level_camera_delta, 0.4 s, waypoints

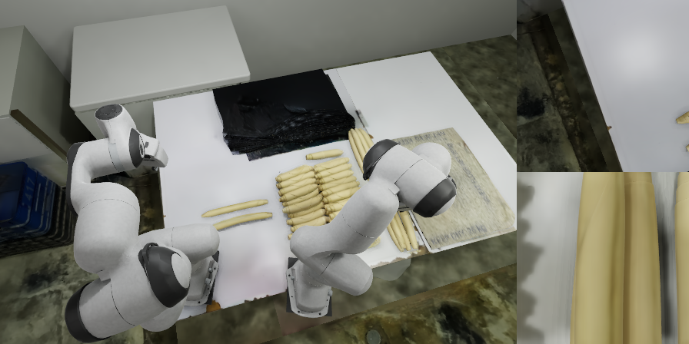R 623 1143 414, -21 98 -3, 97 21 15, 41. L -390 872 472, -3 100 -4, 99 3 -10, 78. Camera 1209, 2 89 46, 100 -2 0

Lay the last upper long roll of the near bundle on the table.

R492532495499499500501 L500500500
